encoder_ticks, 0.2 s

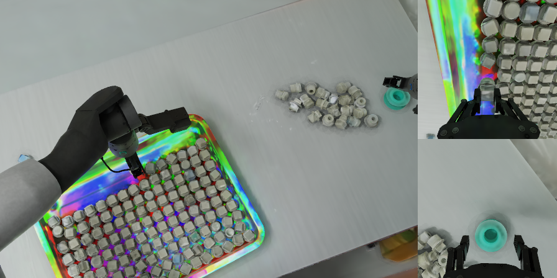R joints 51 44 -51 -47 93 48 -32, 564 -508 69, 38 -19 -91, -45 -90 0, 66. L joints -82 25 109 -69 -43 56 -44, 474 134 79, 0 0 -100, -95 -31 0, 19. Camera 108 33 1162, 35 -6 -94, -17 -99 0
2629,2549,1466,1508,3105,2589,1680,66,1119,2334,3289,1260,1564,2680,1547,19

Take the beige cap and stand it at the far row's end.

2630,2548,1465,1511,3104,2587,1683,67,1118,2334,3291,1261,1563,2680,1548,0
